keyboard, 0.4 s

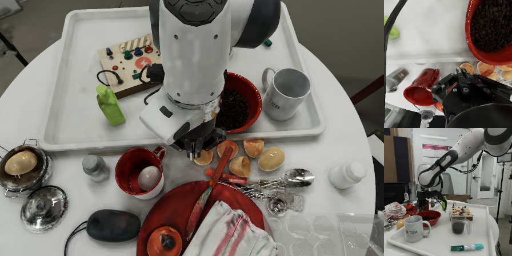R 1 513 197, 0 99 -14, 100 0 1, 5. Camera 546, 0 89 45, 100 0 0

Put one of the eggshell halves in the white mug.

> r59 x5
